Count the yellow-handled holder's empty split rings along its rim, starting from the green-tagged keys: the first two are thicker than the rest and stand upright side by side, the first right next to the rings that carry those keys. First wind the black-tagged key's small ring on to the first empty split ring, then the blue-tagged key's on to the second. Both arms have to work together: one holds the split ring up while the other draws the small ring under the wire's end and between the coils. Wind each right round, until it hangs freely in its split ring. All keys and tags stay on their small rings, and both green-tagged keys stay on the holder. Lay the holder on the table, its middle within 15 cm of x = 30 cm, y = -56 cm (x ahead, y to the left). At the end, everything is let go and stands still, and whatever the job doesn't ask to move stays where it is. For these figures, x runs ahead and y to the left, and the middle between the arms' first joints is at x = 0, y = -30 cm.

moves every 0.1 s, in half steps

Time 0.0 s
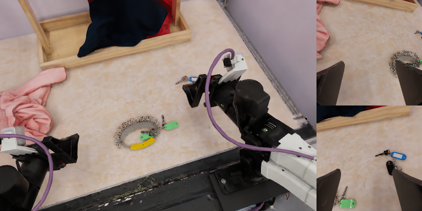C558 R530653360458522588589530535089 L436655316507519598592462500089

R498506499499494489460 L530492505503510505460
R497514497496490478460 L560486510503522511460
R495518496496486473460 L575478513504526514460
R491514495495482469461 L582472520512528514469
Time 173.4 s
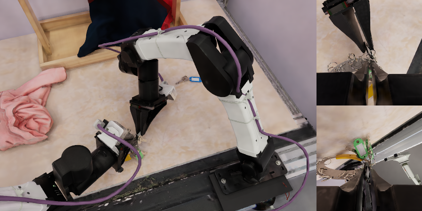C558 R489668327503577436582462457012 L482662316560525576579501438006

R504498499
hold
hold
hold
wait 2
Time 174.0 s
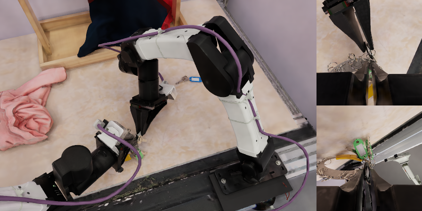C558 R489668327503577437581461457012 L482662316560525576579501438006

R503500499498500499488
R503500499498500499488
R501500498498500499493
hold
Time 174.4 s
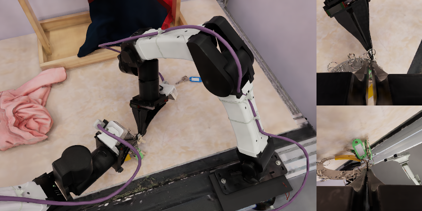C558 R490668326504577436581461457002 L482662316560525576579501438006

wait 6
R501496498506502494499
R501492498514504488499
R503488497522506482499
R503486497530506478499
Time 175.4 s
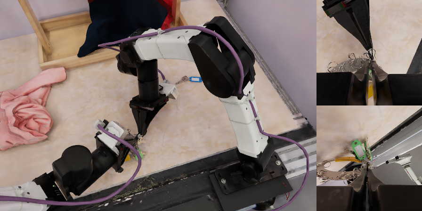C558 R490667326507580440579459454002 L482662316560525576578501438006

R501484496531508474499
R501482496531508474499
R500484494529510476499
R500482494526508477499 L499496504
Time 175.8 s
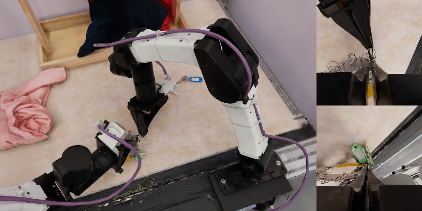C558 R491666325515586452572457446002 L482663315561526575578501437006

R500484494520508483499 L501494504
R502484494512506489499 L501494504
R500486494506504494499 L501494504
R500488494 L501494504
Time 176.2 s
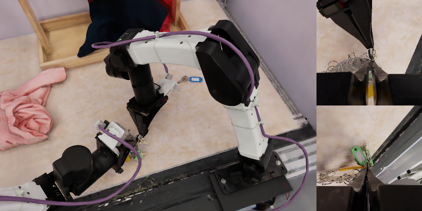C558 R491666325518588456568456441002 L482663315561526575578501437006

R500488494 L501494504
R500488494 L501494504
R499488496 L501494504
R499488496 L499494504
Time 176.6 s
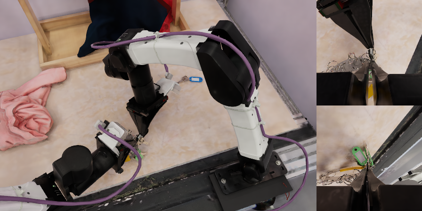C558 R491665325519589458567457440002 L482663315561526575578501437006

R500490494 L498494506
R500492494 L499496504
R498494493
R498496493
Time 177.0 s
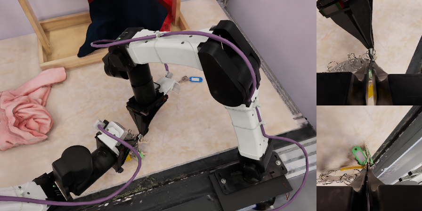C558 R491665326519589459567457440002 L483662316561525576578501437006

R498496493
R498498493
R498498493
R498498493
R499500496489508507499
R501504496482516511499
R501506496476524516499
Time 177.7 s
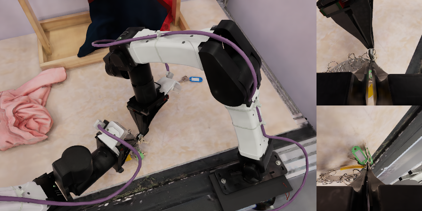C558 R491665325518588456566457439002 L483662316561525576578500437006

R500510494471530518499
R497512495471532520499 L496504501
R495514496471532520499 L496506501
R495514496471532520499 L496506501
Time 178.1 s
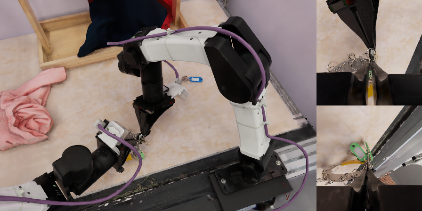C558 R492665325505583444561454436002 L483661316561524576578500437006

R494514498471532520499 L496504501
R494516500472532521499 L496504501
R494516500472534521499 L496504501
R493514502477534520499 L496504501
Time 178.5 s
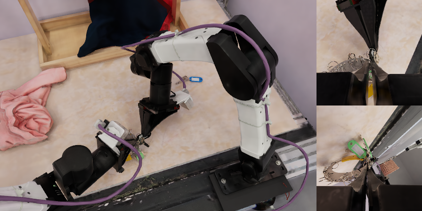C558 R492666323490575434556450435002 L483662316561525576578500437006

R492512504479532519499 L496502501
R491508501489528515499
R490504499494526511499
R488502498499524508499
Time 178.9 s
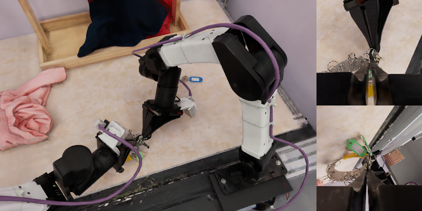C558 R492667323480571433551449431002 L483662316561525576578500437006

R488500498501524509499
R487502496501522509499
R485502493501522509499 L498504499
R485502493501516509499 L498504499
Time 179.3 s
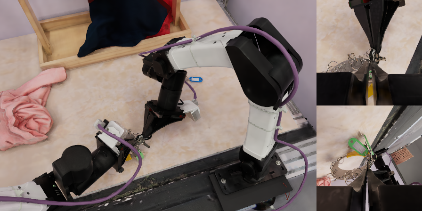C558 R493666322474573437544452425002 L483661316560525576578500438006

R485502495499512508499
R485504495497508510499 L498504499
R485504495497504510499 L498504499
R485504495497504510499 L500504500
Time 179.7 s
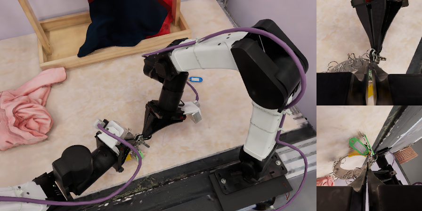C558 R492666322472574439541452423002 L483661316560525576578500438006

R485504495497502510499 L500504500
R487504496497502510499 L501504498
R487502494496502511499 L501504498
R487504494496502511499 L501504498
R487504494496502511499 L501504498
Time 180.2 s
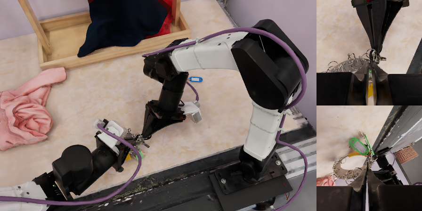C558 R492666322472574439541452422002 L482661316560525576579500438006

R487502494496500511499 L501504498
R487502494497500510499 L501504498
R487504494497500510499 L501504498
R490502497497502510499 L501504498
R496502501497502510499 L501504498
R497502501497502510499 L501504498
R502500501497502510499 L501504498
R504500499497502510499 L501504498
R508500496497502510499 L501504498
R510502495497502510499 L501504498
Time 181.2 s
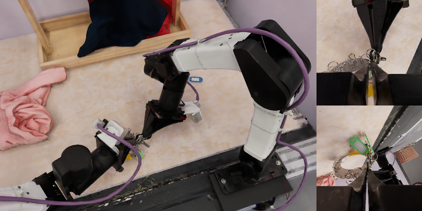C558 R492666322470574440541453422002 L483661316560524576579500438006

R513504492495502509499 L501506498
R511504491494502506499 L501508498
R511504491492500506499 L499508497
R511506493492500504499 L499508497
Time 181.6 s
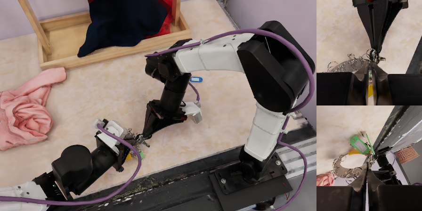C558 R493666322469575441542455421002 L483661316561524576578500438006

R511506493492500504499 L499508497
R511506493492500504499 L499508497
R511506493492500504499 L499508497
R509504492492500504499 L498508499
R509504492493500502499 L498508499
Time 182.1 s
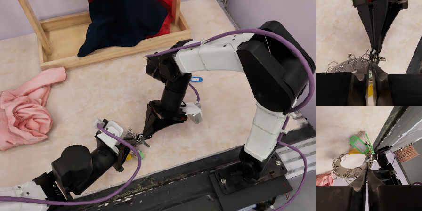C558 R493666322468574441542455421002 L483661316561524576578500438006

R509504492493500502499 L498508499
R508506496493500502499 L496510499
R504506501493500502499 L496508499
R501506503493500502517 L498508499
R500508506493500502517 L498510499
R500508506493500502515 L496508499
R498514512 L502506494
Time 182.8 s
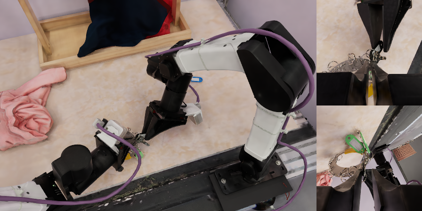C558 R493665321468572438544453423018 L482661316560524577579500439006

R500508519 L502506494
R503502524 L502506494
R506492535501500498500 L502506494
R508484542503498499500 L501506496
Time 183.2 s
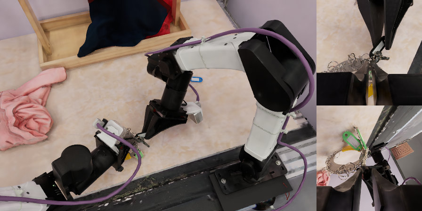C558 R493662321468571437545453424018 L482661317559524577579500439006

R497488541508486502500 L504506495
R488498538513476506500 L504504493
R476510535518464510500 L507502492
R472520535522458511500 L509496490501506498495
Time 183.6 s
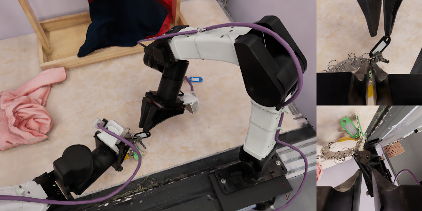C558 R491656324471569434556456430018 L481662317557526578580501440006

R469522532525454514500 L509496492501506498495
R469526532529450513500 L509496492501506498495
R475532534530450512500 L508496494
R476536536532450510500 L508496494
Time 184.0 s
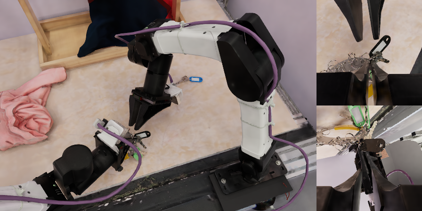C558 R485654324478571433575468442018 L481662317557526578580502440006

R487550536529454507500 L506496495
R494562534526460504500 L506496495
R499566535523466501500 L505496497
R501568536521474500500 L503494499
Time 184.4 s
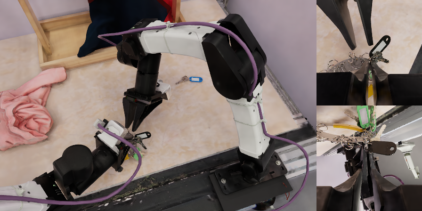C558 R483656324487572432586475456018 L482663317558526577579501439006

R499564535521480498500 L503494499
R500564534521484498500 L503494499
R498562533521486498500 L502496501
R497560535520490498500
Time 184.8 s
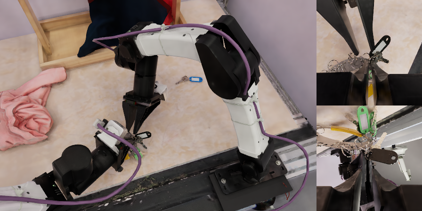C558 R484658323491573432590477463018 L482662316559525577579501439006

R495558536520494498500
R494554538520498496500
R494554540520498496500
R494554540520498496500
R496552541520498496500
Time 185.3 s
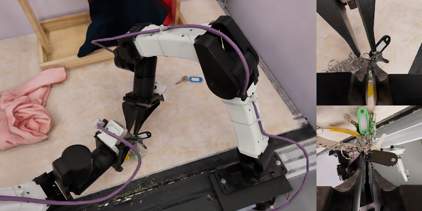C558 R484659323492573432590477464018 L482662316559525577579501439006

R496552541520498496500
R494548540520500498500
R493534536516500501500
R493522527514500502500
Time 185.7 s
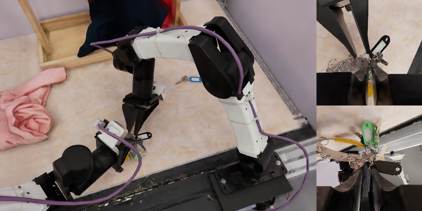C558 R484664325494576436591477465018 L482662316559526576579501439006

R496512518510500501500 L499496502
R497504510 L499496502
R498500506 L499498502
R497498503
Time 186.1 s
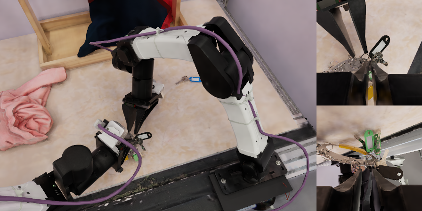C558 R483666327495579438591479465018 L482662316559526576579501439006

R497496501
R497496501
R500496500
R500496500
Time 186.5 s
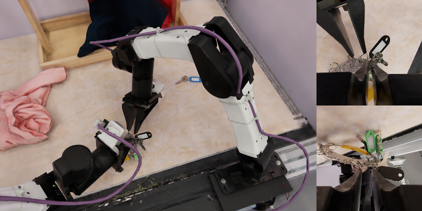C558 R483666327494579439591479464018 L482662316559526577579501439006

R499496497
R499496497
R499496496
R499496496
